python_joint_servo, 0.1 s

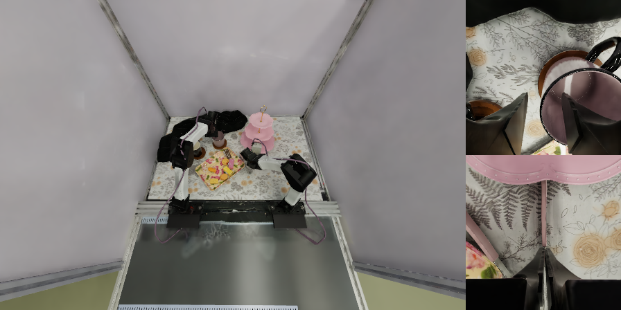R joints 42 99 50 -14 32 46, 305 -118 31, 64 -13 -76, -20 -98 0, 2. L joints -18 125 103 -38 -9 -17, 494 164 84, 52 1 -85, 2 -100 0, 38. Camera -168 3 961, 49 2 -87, 0 -100 -2
right.servo_j([0.732, 1.733, 0.881, -0.250, 0.558, 0.804])
right.gripper.move(0.002)
left.servo_j([-0.315, 2.187, 1.798, -0.663, -0.154, -0.305])
left.gripper.move(0.038)

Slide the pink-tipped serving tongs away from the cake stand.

right.servo_j([0.725, 1.731, 0.851, -0.236, 0.541, 0.798])
right.gripper.move(0.000)
left.servo_j([-0.319, 2.184, 1.838, -0.772, -0.156, -0.296])
